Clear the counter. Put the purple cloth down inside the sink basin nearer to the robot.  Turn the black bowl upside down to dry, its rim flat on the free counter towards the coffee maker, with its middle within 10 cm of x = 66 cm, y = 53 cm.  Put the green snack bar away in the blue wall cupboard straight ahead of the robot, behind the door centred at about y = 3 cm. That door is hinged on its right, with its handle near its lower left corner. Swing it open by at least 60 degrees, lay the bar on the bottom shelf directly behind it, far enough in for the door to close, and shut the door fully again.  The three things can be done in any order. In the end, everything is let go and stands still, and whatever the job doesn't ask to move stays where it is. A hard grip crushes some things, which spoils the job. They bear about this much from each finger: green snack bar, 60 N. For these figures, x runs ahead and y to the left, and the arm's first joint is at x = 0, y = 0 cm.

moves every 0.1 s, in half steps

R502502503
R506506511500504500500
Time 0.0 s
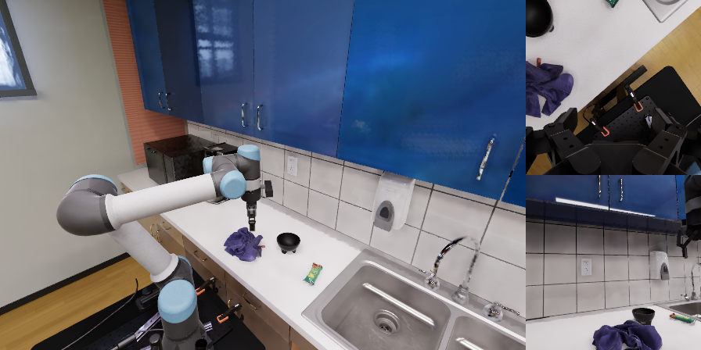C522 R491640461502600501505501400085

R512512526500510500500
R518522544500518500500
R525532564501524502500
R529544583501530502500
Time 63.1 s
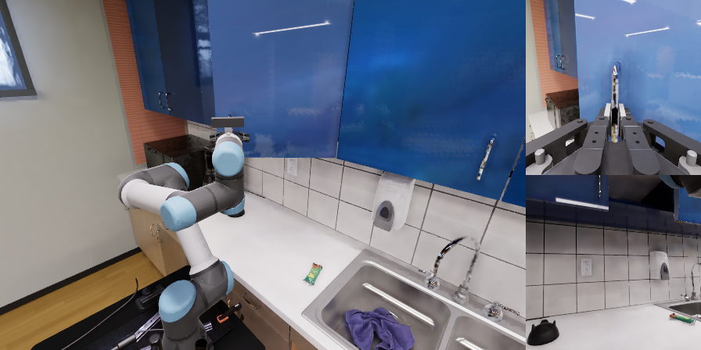C522 R473551469489501599599499511007

R506498451501492502493
R507498452501492502493
R509498451501494502493
R510498450501494502493
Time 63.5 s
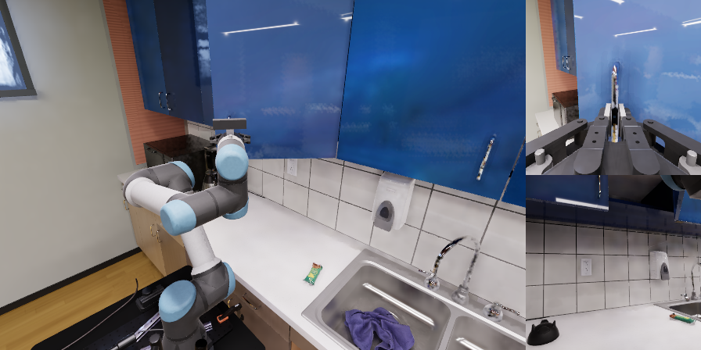C522 R473551463486500599599499514007

R512498449500494500493
R512498449500494500493
R513498448
R513498448501494502493
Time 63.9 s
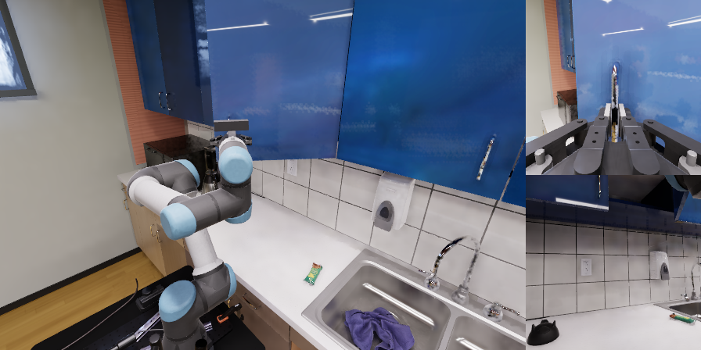C522 R474551458483501599599499517007

R513498453
R514498452
R515498454
R516498451501498502493
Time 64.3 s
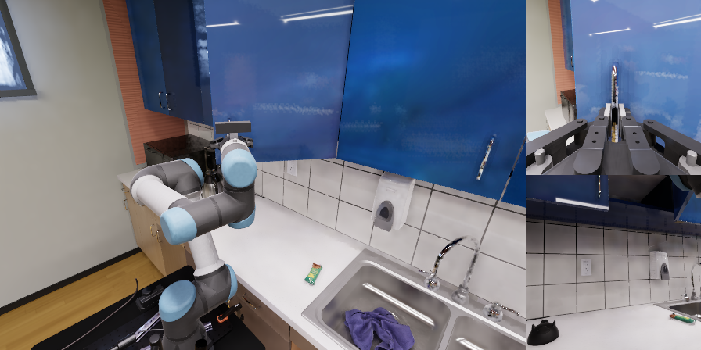C522 R475551452481500598598499519007

R517498450
R519498449
R519498449501498502493
R521498447
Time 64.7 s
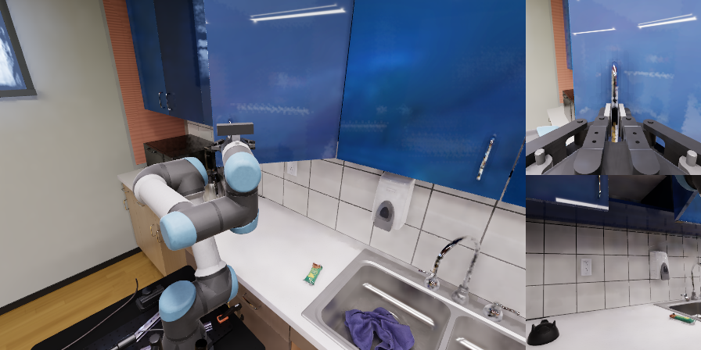C522 R476551447480500598598499520007

R520498453
R521498455501498502493
R521498455
R523498453
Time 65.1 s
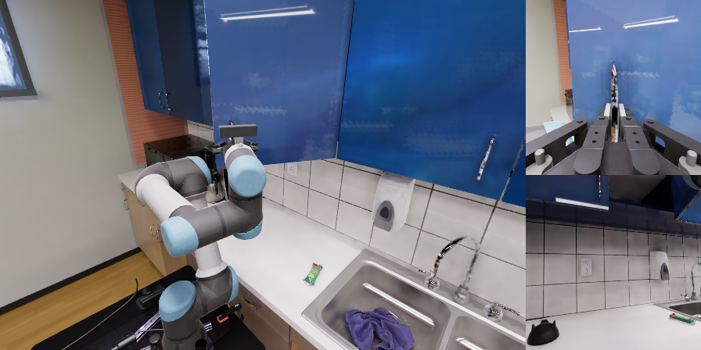C522 R478551441478500598598499522007

R524498452500498500493
R526498451
R526498451
R527498450501498502493
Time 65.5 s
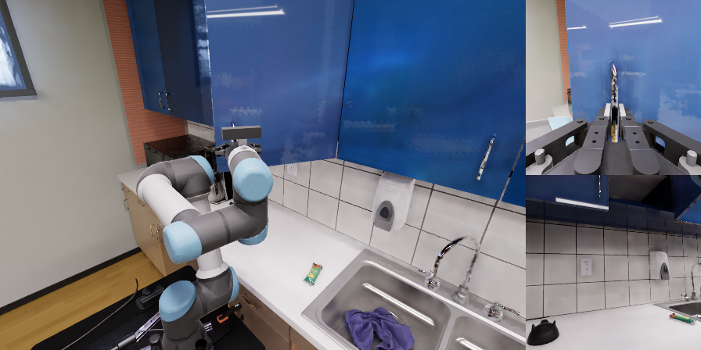C522 R480551436477501597597499523007

R525498457
R525498457
R528498457
R529498456
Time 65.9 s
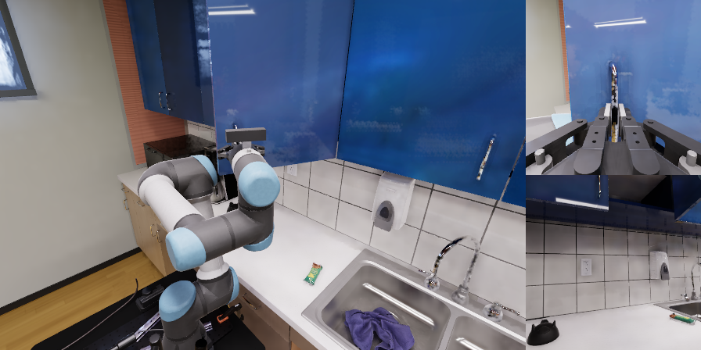C522 R483551431476500597597499524007

R531498455501500502493
R531498455
R532498456501498502493
R532498456
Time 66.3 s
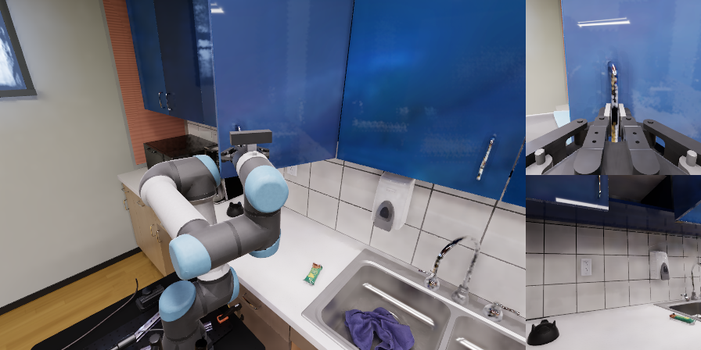C522 R485551426475500597597499525007

R530498460
R531498462
R531498462
R534498462500498500493
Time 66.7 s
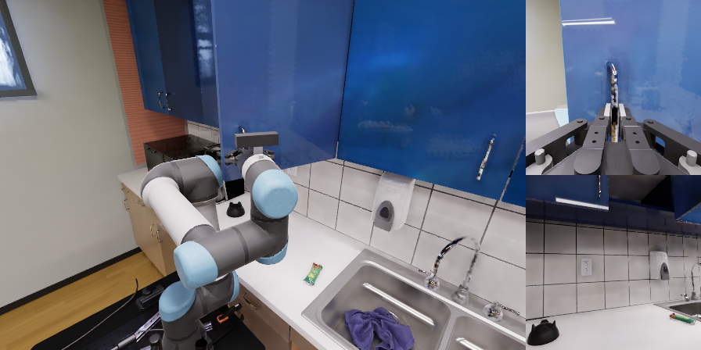C522 R488551421474500597597500526007

R536498461
R536498461
R536498461
R537498463
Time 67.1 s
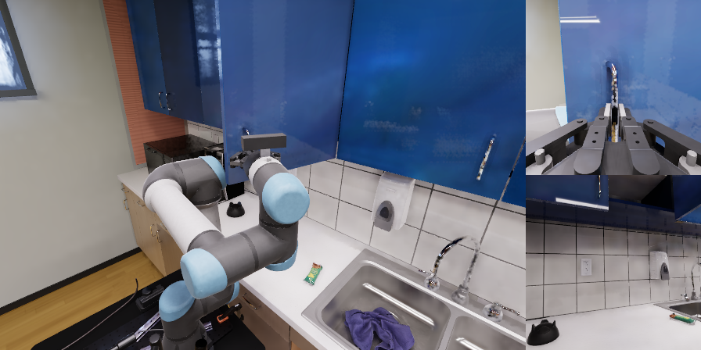C522 R492551416473501596596499527007

R534498465501500502493
R533498468
R531498472
R531498475501498502493
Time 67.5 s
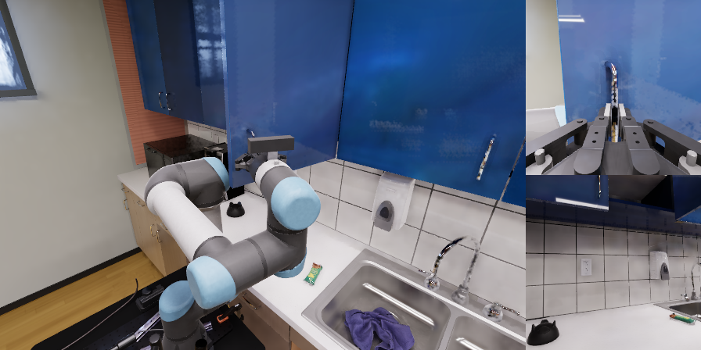C522 R495551412472500596596499528007

R528498477
R527498480
R524498482
R524498485
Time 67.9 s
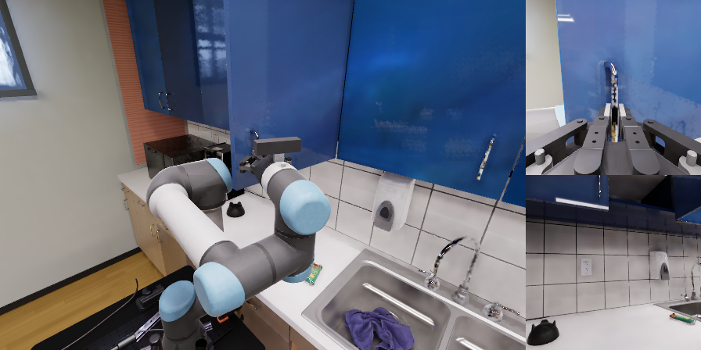C522 R498551409471500596596500529007

R522498486
R520498487
R520498490
R518498491
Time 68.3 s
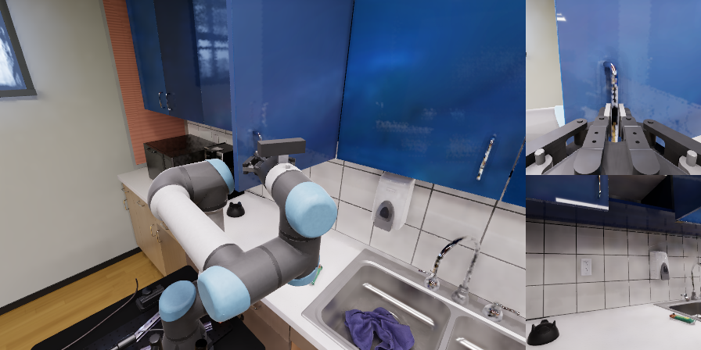C522 R499551407471500596596500529007

R517498492
R515498494500500500493
R514498495
R514498495
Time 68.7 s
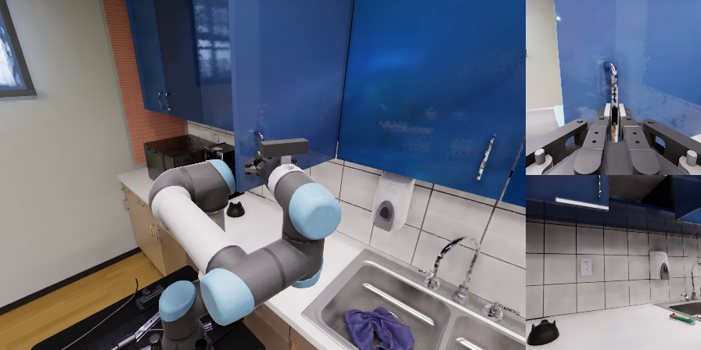C522 R500551406471500596596500529007

R512498496
R512498496
R512498496
R512498496
